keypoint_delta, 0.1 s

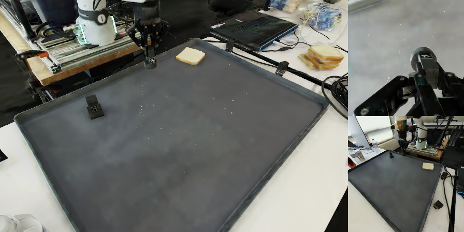R -69 338 615, 0 100 2, 89 -1 45, 19. Camera 466, 2 72 70, 100 -3 0

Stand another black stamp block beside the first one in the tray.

R466496475515499504481500488
